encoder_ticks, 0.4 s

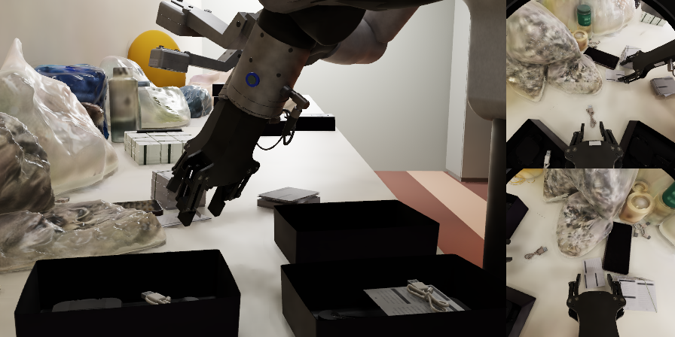R joints 22 45 -46 -108 79 49 -41, 449 -145 47, 52 18 -84, 33 -94 0, 65. L joints -47 46 70 -103 -58 52 -2, 442 72 70, 32 -42 -85, -80 -60 -1, 38. Camera 497 713 228, -17 -97 -18, -99 17 0
2300,2555,1524,822,2942,2605,1576,65,1509,2572,2841,881,1389,2639,2021,38

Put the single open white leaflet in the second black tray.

2300,2551,1499,859,2901,2577,1623,66,1516,2496,2886,995,1440,2572,1998,38
